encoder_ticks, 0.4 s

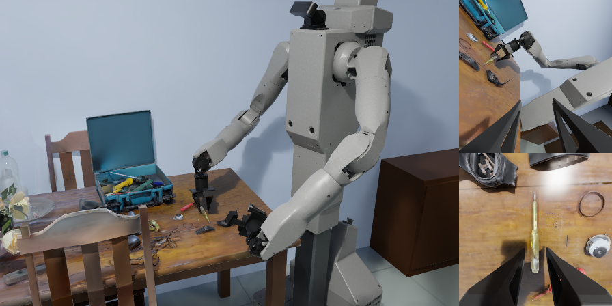R joints -1 -35 24 91 34 -35 67, 457 -258 26, 6 19 -98, 94 -34 -1, 38. L joints 56 32 -105 -50 84 20 100, 500 98 177, -48 -87 12, -35 31 89, 52. Torso joints -92. Base. Head -23 60. Camera 1379 1114 894, -58 -74 -34, -79 61 0
2035,1646,2319,3085,2432,1647,2810,38,2689,2411,857,1483,3006,2275,3181,52,-92,0,0,2048,1781,2730

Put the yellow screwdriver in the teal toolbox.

2036,1665,2309,3067,2445,1663,2806,38,2689,2411,857,1483,3006,2275,3181,54,-92,0,0,2048,1781,2728
